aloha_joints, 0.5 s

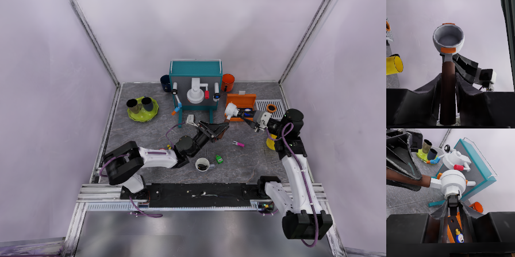R joints -2 46 45 -6 -61 -41, 258 -170 315, 50 87 -6, 73 -38 58, 19. L joints -63 90 39 66 -18 -84, 220 -98 292, 68 -69 25, -19 16 97, 22. Camera -171 29 951, 50 1 -87, 0 -100 -1
[-1.107, 1.573, 0.684, 1.159, -0.307, -1.461, 0.26, -0.038, 0.808, 0.793, -0.109, -1.064, -0.722, 0.23]

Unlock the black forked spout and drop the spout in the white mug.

[-1.109, 1.576, 0.684, 1.169, -0.316, -1.462, 0.00, 0.022, 0.721, 0.668, -0.060, -0.985, -1.461, 0.00]
